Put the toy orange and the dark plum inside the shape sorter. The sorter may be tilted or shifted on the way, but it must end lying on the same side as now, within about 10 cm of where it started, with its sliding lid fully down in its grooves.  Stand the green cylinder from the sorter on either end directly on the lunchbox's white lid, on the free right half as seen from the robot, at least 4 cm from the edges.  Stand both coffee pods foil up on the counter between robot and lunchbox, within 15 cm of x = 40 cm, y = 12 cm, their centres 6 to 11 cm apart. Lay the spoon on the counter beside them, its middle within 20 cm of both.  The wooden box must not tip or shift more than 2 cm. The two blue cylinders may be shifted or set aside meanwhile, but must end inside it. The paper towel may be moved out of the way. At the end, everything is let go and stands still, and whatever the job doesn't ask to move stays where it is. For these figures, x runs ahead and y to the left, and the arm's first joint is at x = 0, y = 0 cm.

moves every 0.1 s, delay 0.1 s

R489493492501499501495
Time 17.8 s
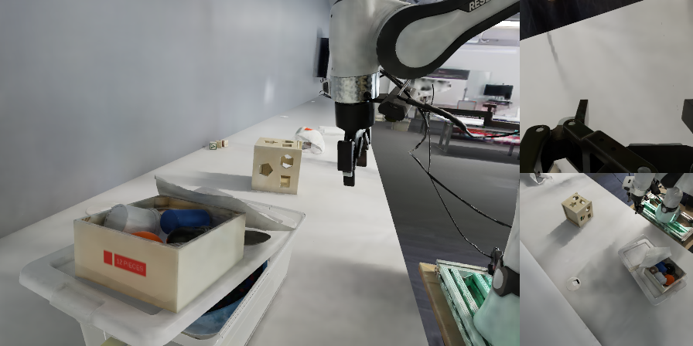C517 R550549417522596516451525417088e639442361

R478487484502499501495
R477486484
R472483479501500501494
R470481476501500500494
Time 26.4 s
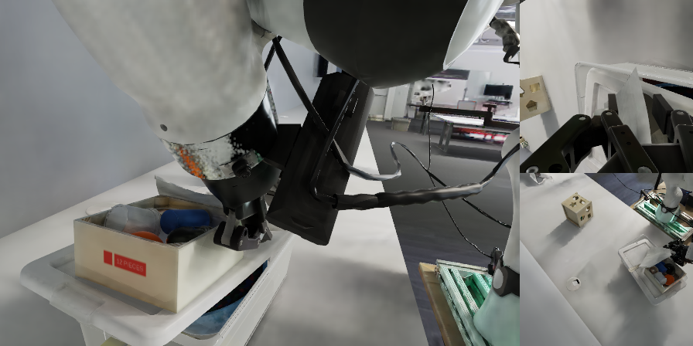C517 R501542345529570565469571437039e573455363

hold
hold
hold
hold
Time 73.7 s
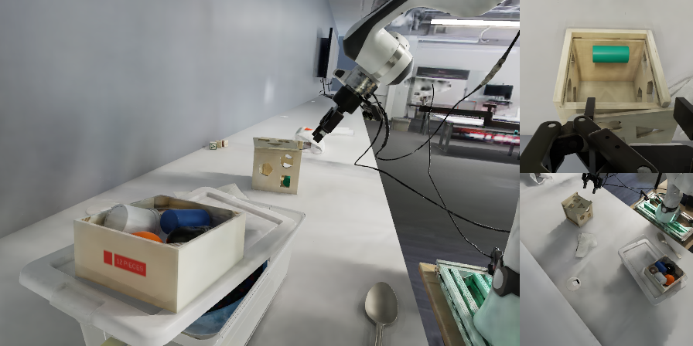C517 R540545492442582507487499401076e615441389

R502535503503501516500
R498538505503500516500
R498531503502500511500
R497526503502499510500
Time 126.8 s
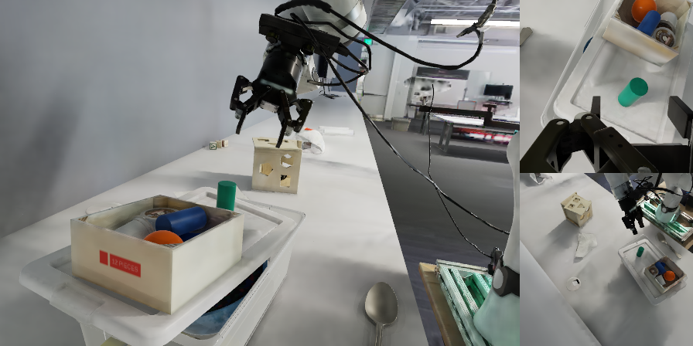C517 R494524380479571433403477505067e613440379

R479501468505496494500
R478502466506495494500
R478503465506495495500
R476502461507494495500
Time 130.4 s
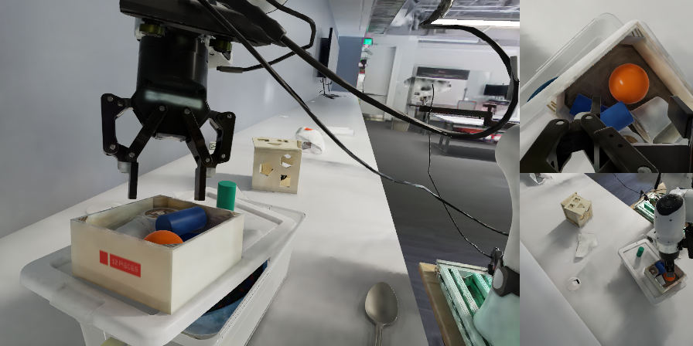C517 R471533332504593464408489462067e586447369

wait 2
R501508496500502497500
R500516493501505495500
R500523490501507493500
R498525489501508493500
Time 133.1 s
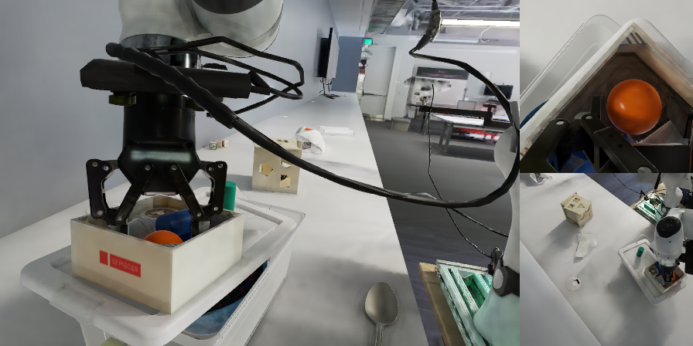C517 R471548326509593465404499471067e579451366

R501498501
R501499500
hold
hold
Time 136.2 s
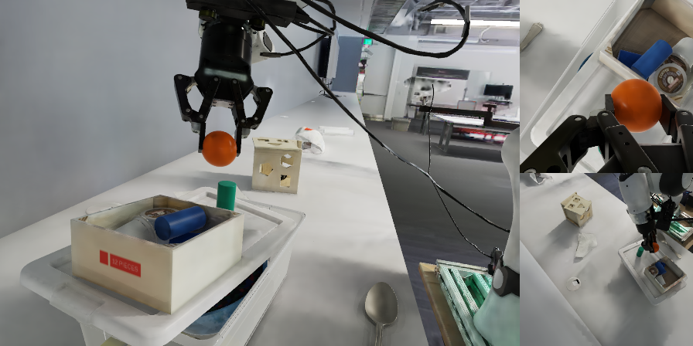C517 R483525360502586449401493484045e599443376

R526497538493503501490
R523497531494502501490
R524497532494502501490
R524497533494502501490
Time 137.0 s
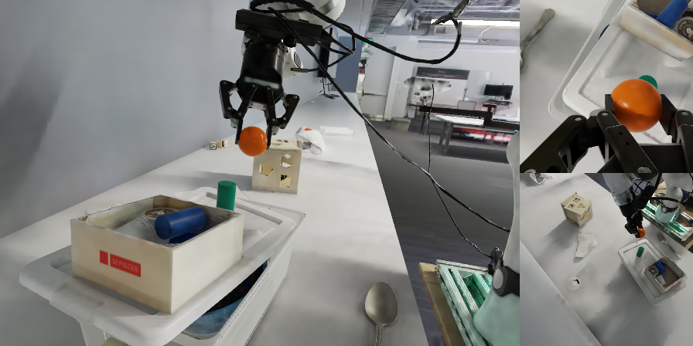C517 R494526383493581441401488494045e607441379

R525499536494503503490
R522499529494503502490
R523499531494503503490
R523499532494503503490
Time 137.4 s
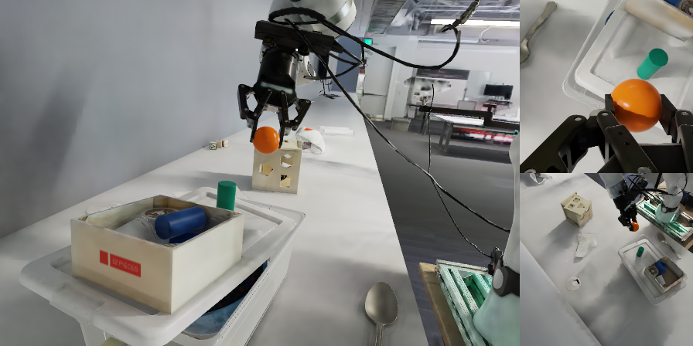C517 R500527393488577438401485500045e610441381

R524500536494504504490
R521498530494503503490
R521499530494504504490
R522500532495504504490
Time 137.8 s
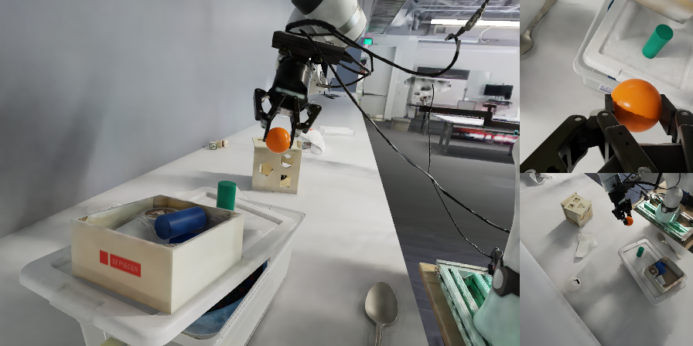C517 R506529404481574435402481507045e612440382

R524501535495505505490
R520500529495504504490
R521500530495504504490
R521501532495504505490
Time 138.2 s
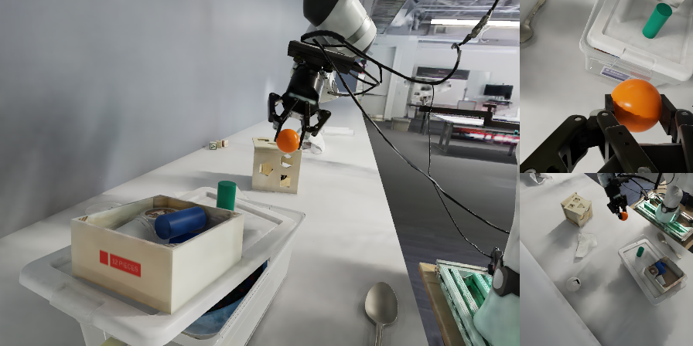C517 R512531414474571434404477514045e613441384

R522503536495505505490
R518502531495504504490
R518505533496505504490
R517507535496505505490
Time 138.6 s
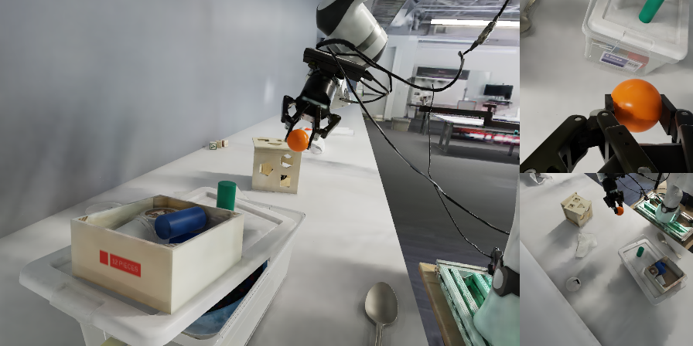C517 R518532424465567434406473522045e614441385

R519509539496506506490
R516507533496505505490
R517508534496505505490
R517508536497506505490
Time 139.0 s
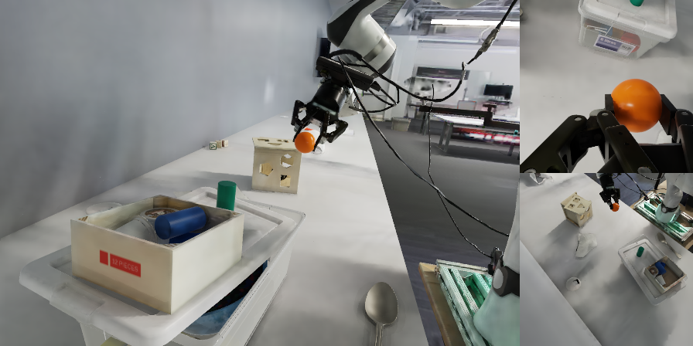C517 R524535435456563436410468531045e613441388

R518510540497507505490
R515508533497505504490
R515509535497506505490
R515510538498506506490
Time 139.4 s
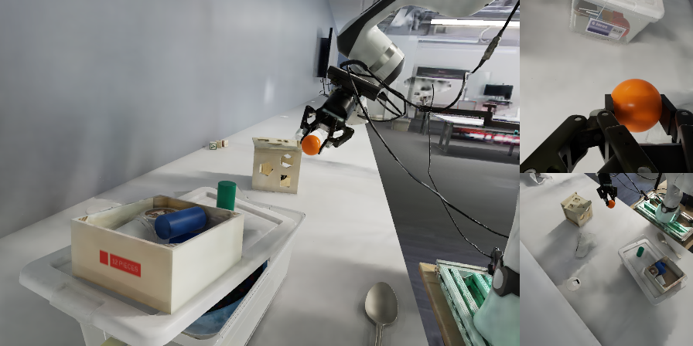C517 R529539445447559439415464539045e611442391

R516511543498508507490
R514509537499506505490
R514510539499507505490
R513511541499508505490
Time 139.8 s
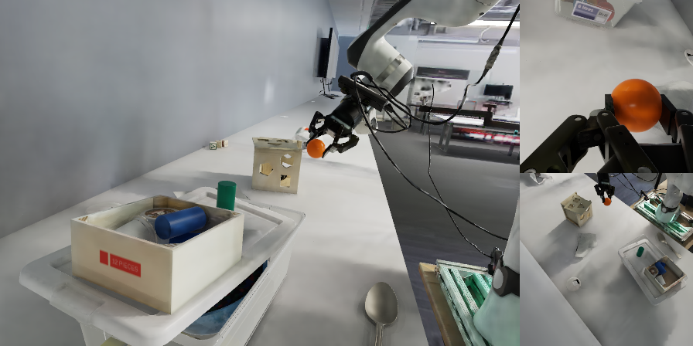C517 R534543455437554445423459549045e609444395

R513513545500509506490
R512511537500507505490
R511513538500508506490
R510515540501509506490
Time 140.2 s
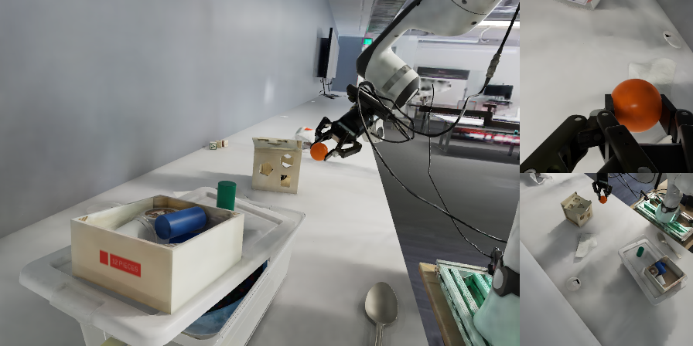C517 R538547465427550454432455558045e606446399

R510516543502510507490
R510520546503513507490
R509523547503515507490
R506520541503513505490
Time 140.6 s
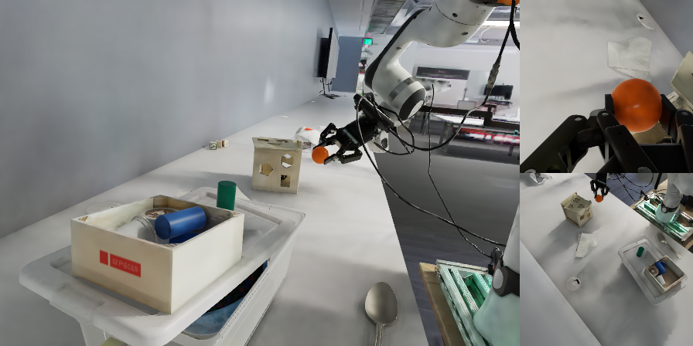C517 R541552477416544467446448567045e603448405

R503525540505514504490
R500526538505515503490
R498523533505513503490
R496522527505511502490
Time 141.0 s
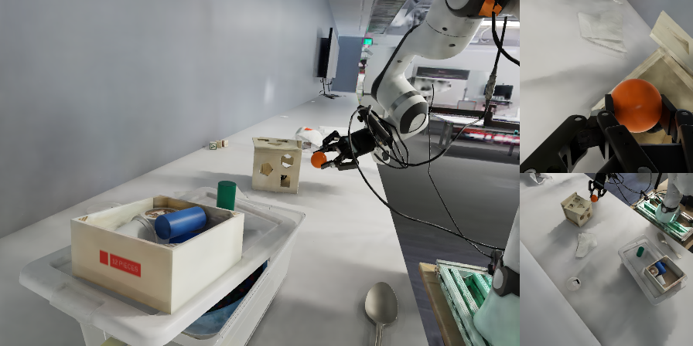C517 R542558488410540483461444573045e600452409

R493520523504508501490
R492517519504506501490
R492515517504505500490
R493513515504504500490
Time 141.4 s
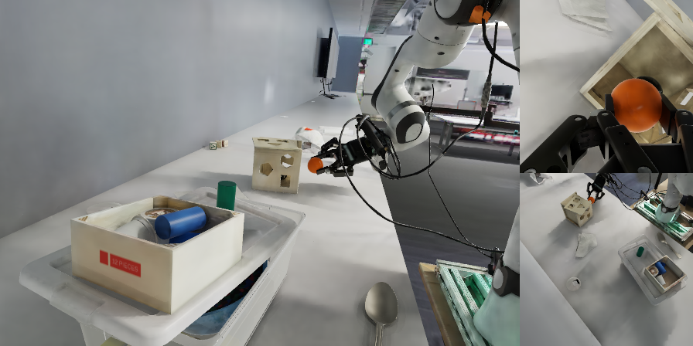C517 R541564493408538493470441575045e597454412

R494510513503503500490
R494509512503502500490
R495508511503502500490
R495508511503502500490
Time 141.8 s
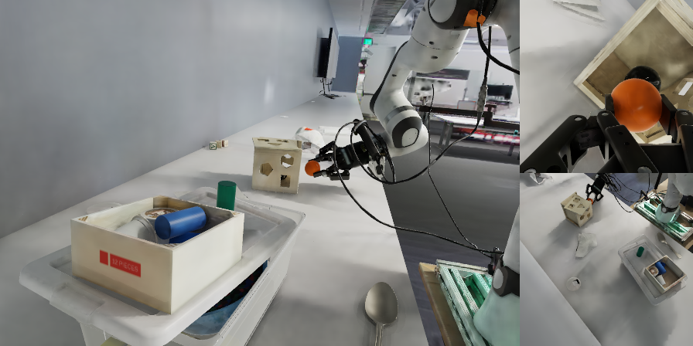C517 R540566495407538497474440576045e596455413

R495507511503502500490
R495505508
R496504506
R497502505
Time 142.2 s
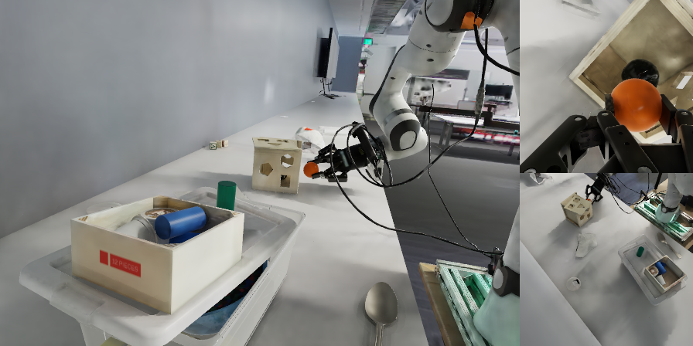C517 R539568497407537500476440576045e595456414

R497501505
R497501505
R497501505
R497501505
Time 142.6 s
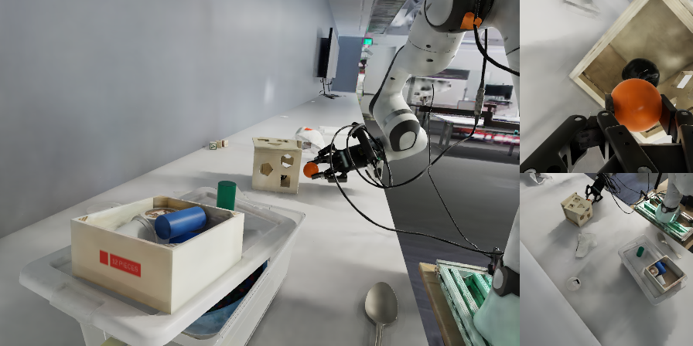C517 R539568497407537500476439576045e595456414

R497500505
R498500504
R499501503
hold
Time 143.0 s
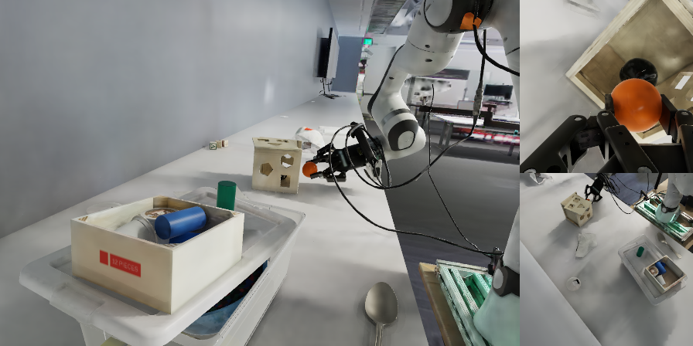C517 R538568498407537500475438575045e594456414

hold
hold
hold
hold
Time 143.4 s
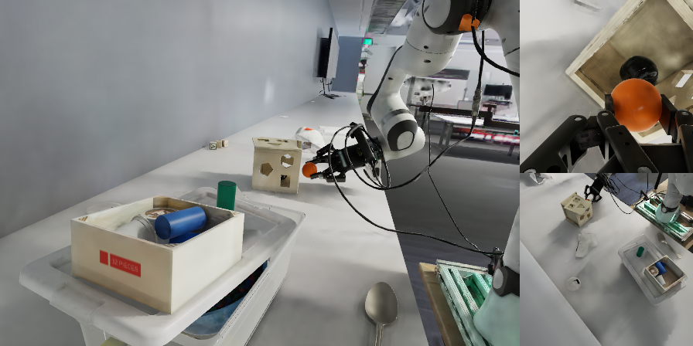C517 R539569498407538500475438575045e594457415

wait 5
R488503499
R476507498
R466510499
R460514501500501499490
R459513502
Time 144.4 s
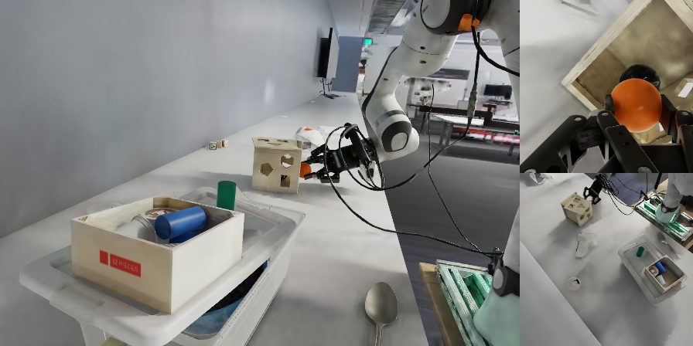C517 R531569497407536500475438575045e592458415

R460511502
R463508503
R466506504
R477505504
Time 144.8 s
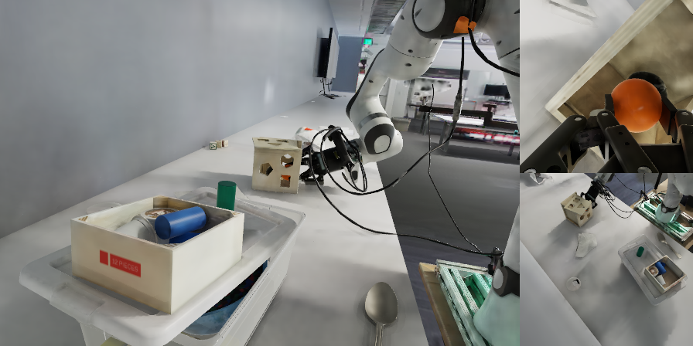C517 R519571497407537500475437573045e588460415

R487504504498502498490
R495504504498502498490
R498503504498503499490
R498503503498502499515
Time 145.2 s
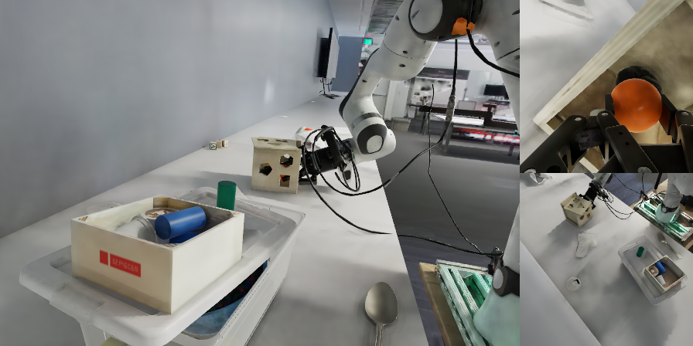C517 R517572497407537500475437573045e587461415

R498503502498502499515
R498503501499502499515
R498502501499501499508
R511496500
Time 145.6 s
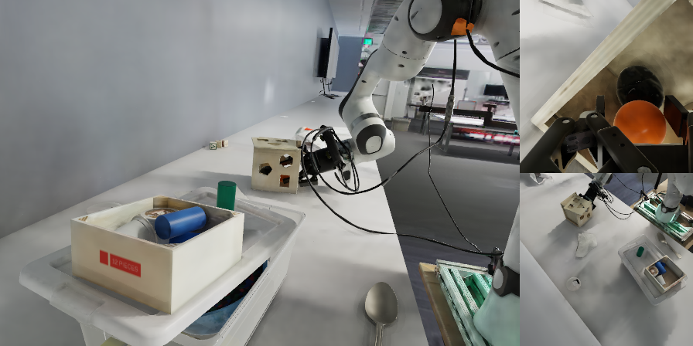C517 R516572498407537501476438575060e587461415

R525491500
R538486500
R542482495
R541479491
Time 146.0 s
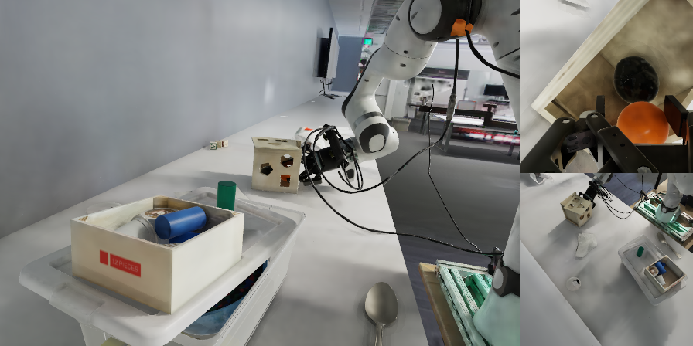C517 R523572501408540503475438575060e588460415

R530480488499498503500
R525480486499498503500
R520482484499497503500
R519483484499497503500
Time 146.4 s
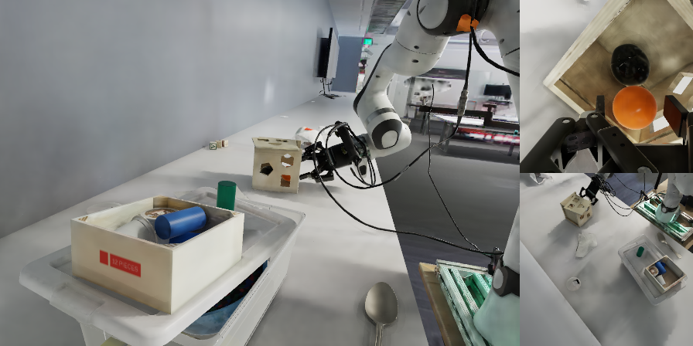C517 R530569502409541504476438575060e591458414

R518483485499497503500
R517484486499497503500
R516484486499497503500
R515485486499497504500
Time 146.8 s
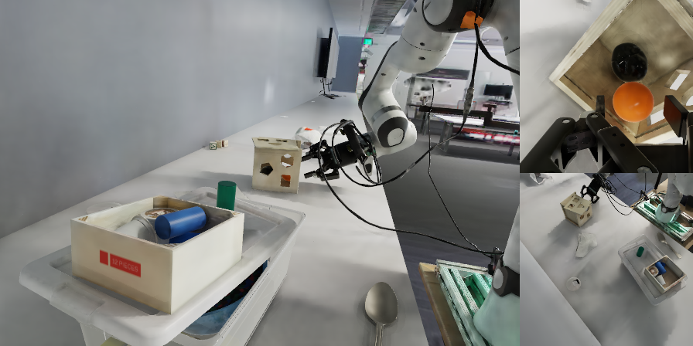C517 R534567501409541504475438575060e593456413

R515485486499497504500
R514486486499497503500
R512487486499497503500
R508487486499497503500
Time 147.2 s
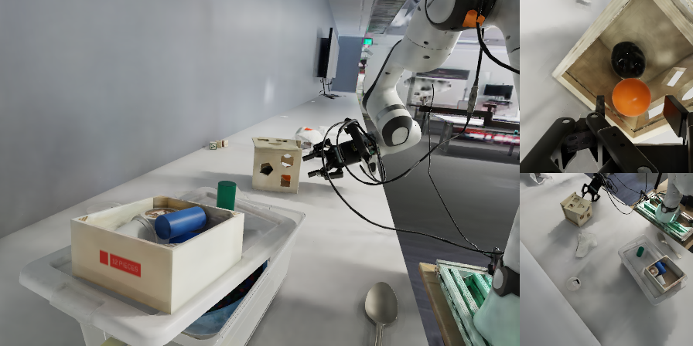C517 R537566501409541504475438575060e594456413

R506488486499497503500
R506489486499497503500
R506490486499497503500
R506490486499497503500
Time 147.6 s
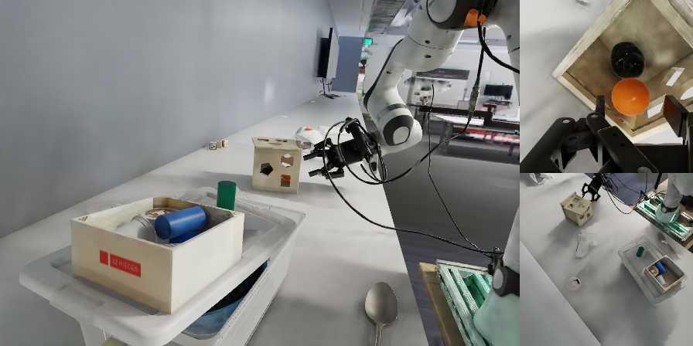C517 R537566501409541503475439575060e595455413

R505490489499498503500
R504492492
R502495496
R500499498
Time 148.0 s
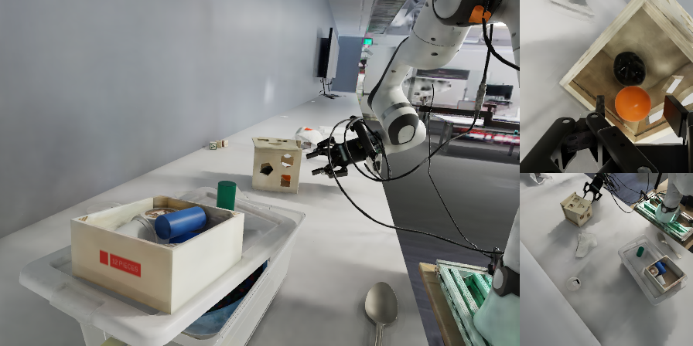C517 R539563498408538501476439575060e597454412

R498501500
R498503500
R498503501
R499503501
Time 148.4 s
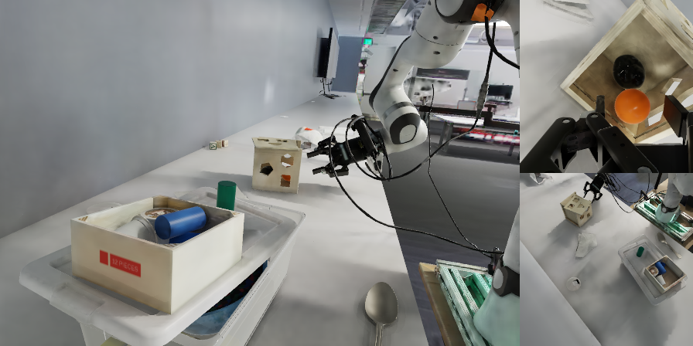C517 R538563497407538501476439575060e598453411

R499503502
R500503502
R500503502
R500503502
R500503502
R499508506501500500484
R498512509501500500484
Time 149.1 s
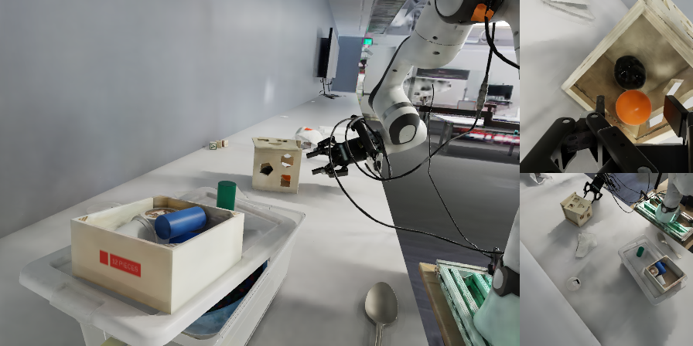C517 R538563497407538501475439575056e597454412

R497516512501500500472
R495517515501500500482
R494517516501500501467
R493516517501500501476
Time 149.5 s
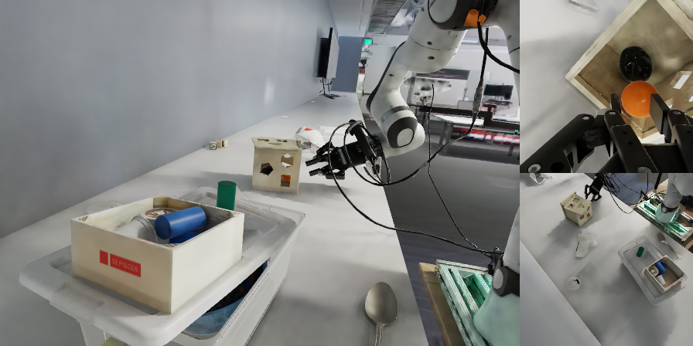C517 R538568499408539500474439575024e595456415

R492515517501501502476
R490513516501501502486
R489508514501501502489
R488503512
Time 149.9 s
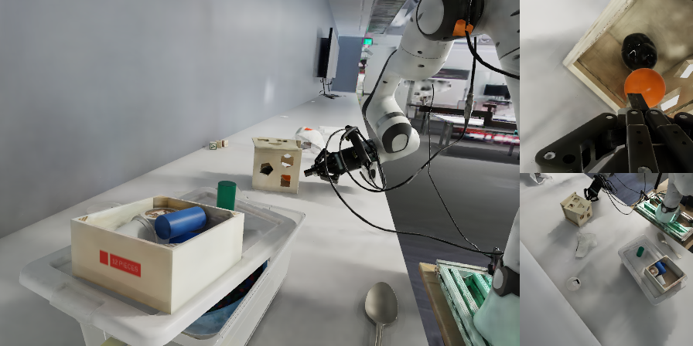C517 R536573502408540501474439575000e593460418

R488500511
R488498510
R488498509
R488498509
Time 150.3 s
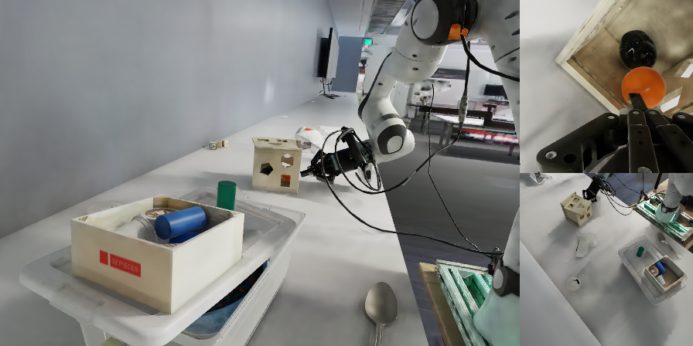C517 R534573503408539500474438574000e591461419

R488499509
R488499510
R488500510
R488500510
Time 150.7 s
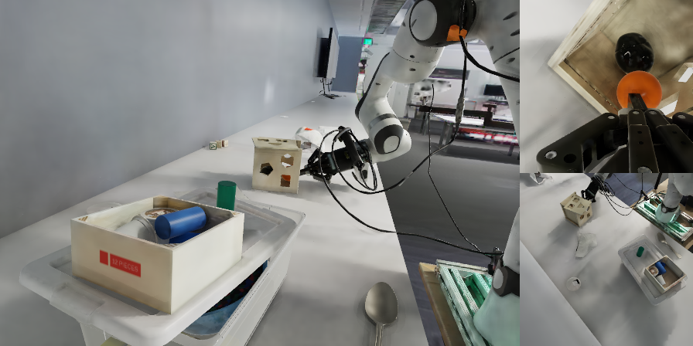C517 R531573504408538500474438574000e591462420

R488500510
R487500510
R487501510
R487501510
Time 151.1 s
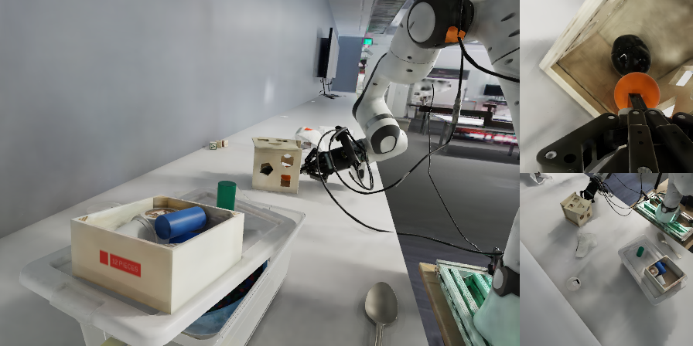C517 R529572505407537500474437573000e590463420

R497499509498502499500
R506496509498502499500
R513491503498502499514
R518487496498502499513
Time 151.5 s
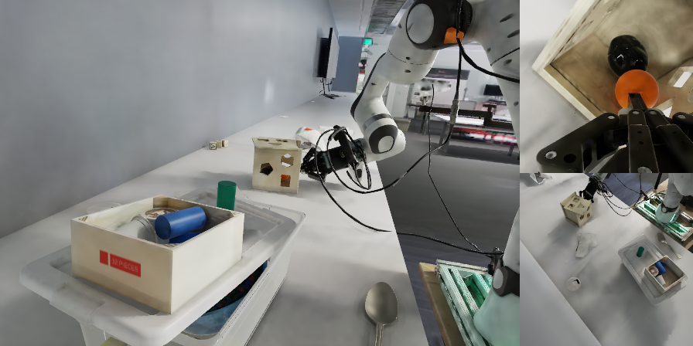C517 R529572506407537500475437573003e590463420

R519482488498502499525
R519476480498501500516
R518473475498501500531
R518472473498501500521
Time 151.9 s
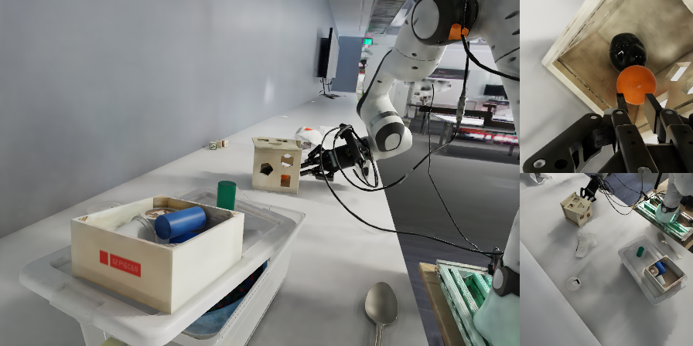C517 R534569504408538500474437574032e593460418

R513478478498502500513
R508484484
R504491489
R502495493
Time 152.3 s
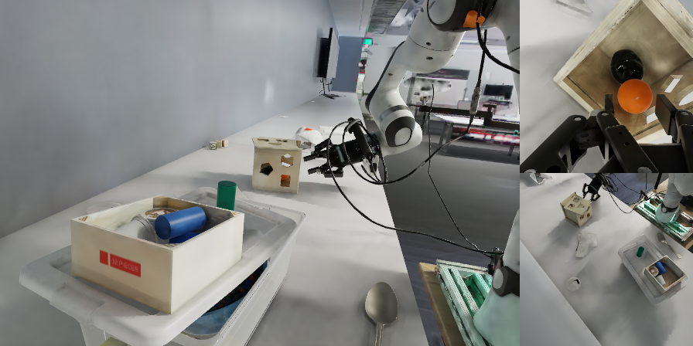C517 R537564500407537500476437574045e596456414

R502497495
R501497496
R500497498
R500497499
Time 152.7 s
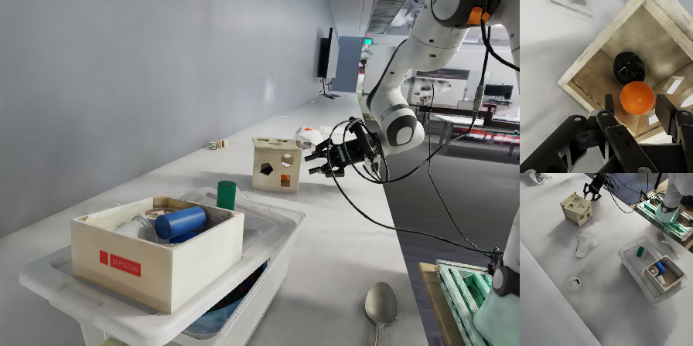C517 R537564499407538501475438575045e597454413

hold
hold
hold
hold
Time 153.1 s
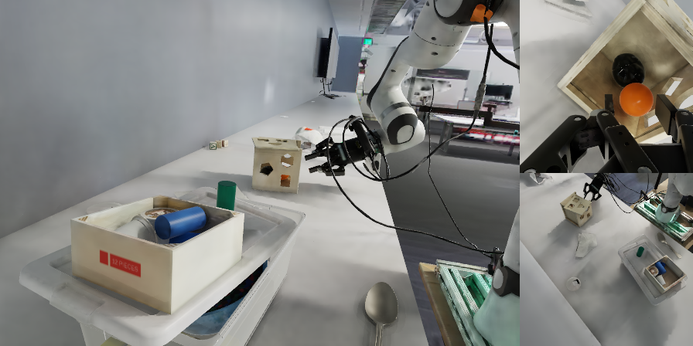C517 R537563498408538501476439575045e598453412

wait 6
R501493490502494498500
R503486478504488496500
R504474466507483495500
R504463459509480495500
R504458453510478495500
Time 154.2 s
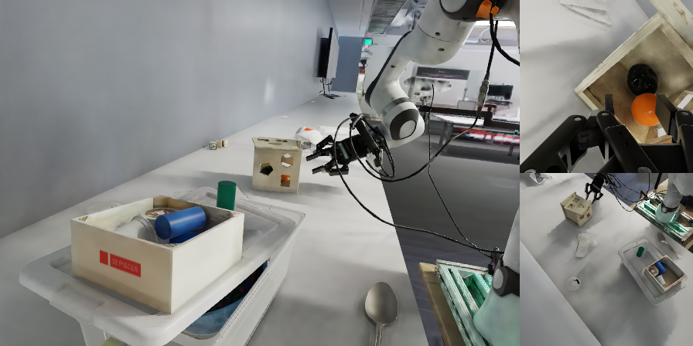C517 R538560491411545489460438567045e601451408

R504457448510477496500
R501462447510479496500
R498467448509480497500
R496475456507485498500
